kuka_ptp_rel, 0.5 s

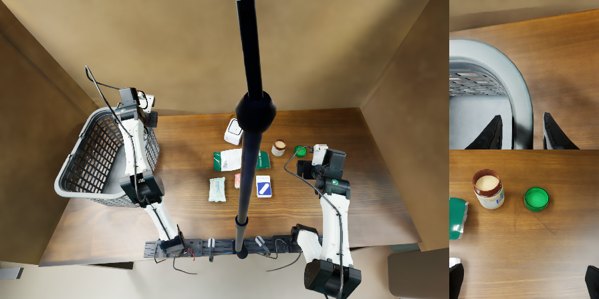R joints -17 53 52 -45 -6 -11, 270 -314 222, 69 -10 -72, -8 -100 5, 102. L joints 15 114 126 -65 7 20, 491 363 286, 61 3 -79, -10 -99 -12, 30. Camera -124 41 993, 53 0 -85, -3 -100 -2

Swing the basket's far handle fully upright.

R: GRIP(102.0)
L: PTP_REL {A1 -0.11, A2 0.01, A3 -0.01, A4 -0.08, A5 -0.23, A6 -0.09}
L: GRIP(13.8)
